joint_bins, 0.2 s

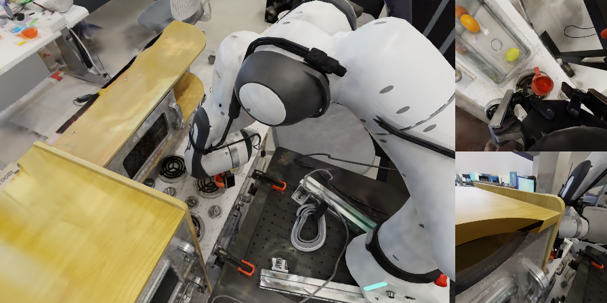R joints -2 53 -8 -119 34 169 -92, 494 -137 61, -3 -1 -100, -78 62 1, 86. Camera 240 315 922, 27 -53 -80, -89 -45 -1

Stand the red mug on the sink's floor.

127 130 129 129 128 129 128 250
